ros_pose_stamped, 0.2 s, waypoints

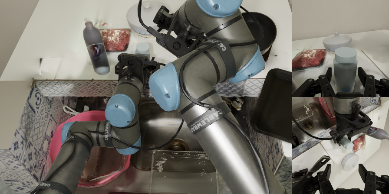R 675 49 606, 54 35 -77, 26 80 54, 68. L 761 151 435, 95 -9 -29, -12 -99 -7, 65. Camera 19 8 1169, 61 13 -78, 9 -99 -9
right_pose: {position: {x: 0.6754, y: 0.0487, z: 0.6065}, orientation: {x: 0.205, y: 0.918, z: 0.242, w: 0.238}}
right_gripper: {position: 0.0680}
left_pose: {position: {x: 0.7609, y: 0.1512, z: 0.4351}, orientation: {x: 0.801, y: -0.068, z: 0.594, w: 0.007}}
left_gripper: {position: 0.0655}

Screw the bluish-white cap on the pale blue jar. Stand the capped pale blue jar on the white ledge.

right_pose: {position: {x: 0.6749, y: 0.0453, z: 0.6113}, orientation: {x: 0.205, y: 0.918, z: 0.242, w: 0.237}}
right_gripper: {position: 0.0681}
left_pose: {position: {x: 0.7544, y: 0.1521, z: 0.4392}, orientation: {x: 0.802, y: -0.067, z: 0.594, w: 0.008}}
left_gripper: {position: 0.0770}
